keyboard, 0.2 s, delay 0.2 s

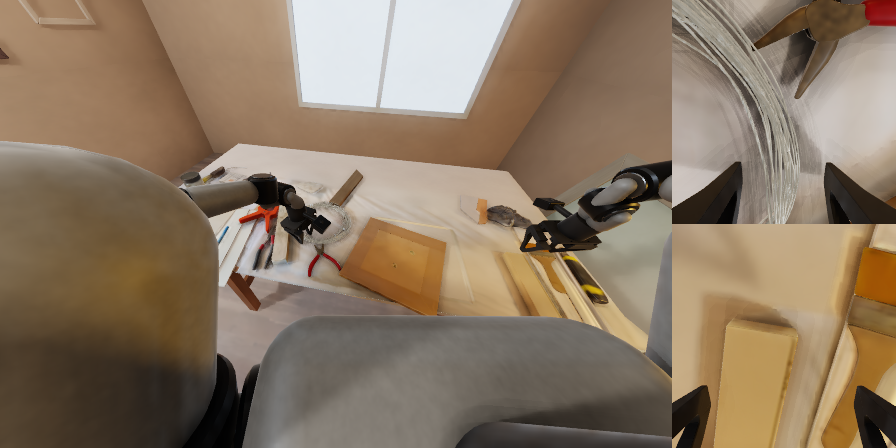R 574 424 320, 0 99 16, 100 0 -1, 77. L -102 486 412, 12 99 -7, -54 0 -84, 44. Base. Camera 501, 0 72 70, 100 -1 0

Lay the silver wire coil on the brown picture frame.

R> x1 L> d1 f2 s1 x2 B 0 0 0.1
